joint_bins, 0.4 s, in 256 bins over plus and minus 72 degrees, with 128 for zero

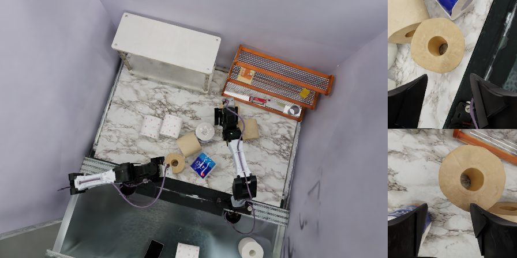R joints 22 105 84 -24 3 3, 450 -125 132, 66 22 -72, 32 -95 0, 70. L joints -65 41 43 -47 1 4, 92 114 163, 28 -66 -70, -93 -36 -3, 69. Camera 98 -43 1522, 17 4 -98, 25 -97 0

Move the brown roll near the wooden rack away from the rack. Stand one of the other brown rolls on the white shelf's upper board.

128 128 128 128 128 128 195 128 133 124 137 127 127 195
